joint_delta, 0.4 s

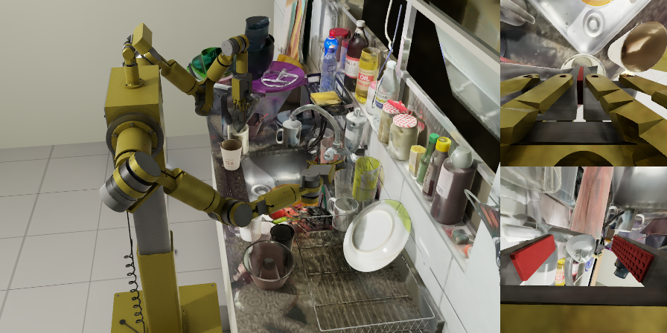R joints -45 100 -128 41 103 -32 -98, 703 65 312, 43 89 -16, -89 40 -19, 78. L joints -130 -76 112 -117 -46 143 -4, 409 425 316, -1 -3 -100, -70 -72 3, 0. Camera 160 -1614 1462, 11 82 -56, 99 -14 0

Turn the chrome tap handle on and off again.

R512524505456537518381501
